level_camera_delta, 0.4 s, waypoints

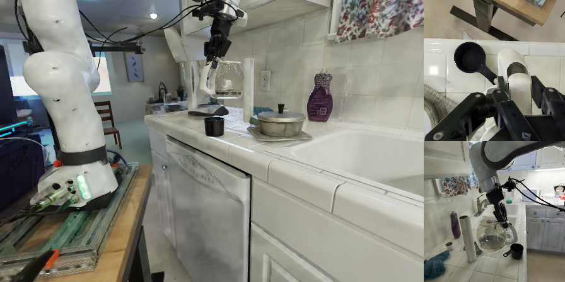R 1 -54 837, -29 94 -17, -60 -4 80, 29. Camera 198, -1 28 96, 100 3 0

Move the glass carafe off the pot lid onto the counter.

R464570597497437496471
